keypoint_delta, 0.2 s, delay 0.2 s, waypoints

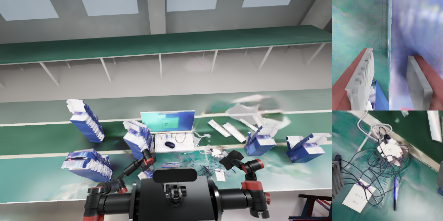R 423 1031 423, 0 81 59, 80 -35 49, 70. L -177 1211 393, -2 100 -7, -73 -6 -68, 23. Camera 1356, -2 75 66, 100 3 0

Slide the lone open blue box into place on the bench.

R500500500 L501506500501500503495500497
